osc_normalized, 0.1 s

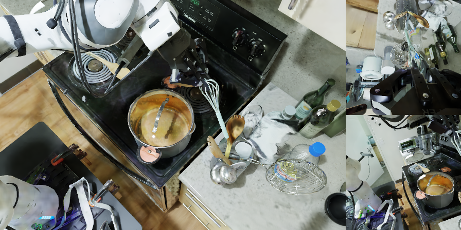R 515 -251 430, 19 -62 -76, 97 26 4, 15. Camera 208 -416 936, 34 29 -89, 66 -75 1

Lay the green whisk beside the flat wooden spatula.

[-0.002, 0.001, -0.004, 0.000, 0.000, 0.000, 1.00]
